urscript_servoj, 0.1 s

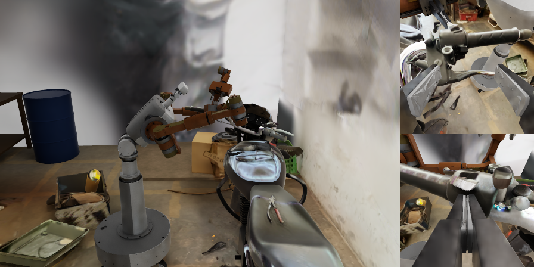R joints 68 60 -13 -102 144 18 -34, 585 77 1188, -14 93 -34, 99 11 -9, 0. L joints -43 67 -76 -82 -120 118 16, 629 230 1227, -48 -68 -55, -85 52 10, 52. Base. Camera 279 -1880 1741, 11 93 -34, 99 -11 0
servoj([1.1932, 1.0546, -0.2310, -1.7764, 2.5138, 0.3174, -0.5890]) # right
rq_move(255) # right
servoj([-0.7430, 1.1622, -1.3276, -1.4299, -2.0970, 2.0614, 0.2726]) # left
rq_move(99) # left
set_base([0.000, 0.000, 0.0000])

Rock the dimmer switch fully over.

servoj([1.1888, 1.0527, -0.2224, -1.7756, 2.5127, 0.3133, -0.5910]) # right
rq_move(254) # right
servoj([-0.7581, 1.1559, -1.3297, -1.4048, -2.1021, 2.0762, 0.2787]) # left
rq_move(57) # left
set_base([0.000, 0.000, -0.0003])
